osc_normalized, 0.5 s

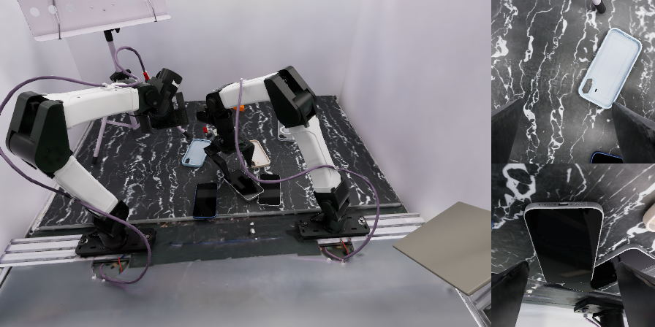R 231 -45 49, -5 -10 -99, 53 -85 5, 85. L 308 174 177, 75 12 -66, 21 -98 6, 85. Camera -503 -10 719, 75 -6 -66, -9 -100 0

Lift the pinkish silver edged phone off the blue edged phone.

[-0.028, 0.010, -0.081, 0.003, 0.006, 0.013, -1.00, -0.001, -0.003, -0.001, -0.003, 0.002, -0.003, -1.00]
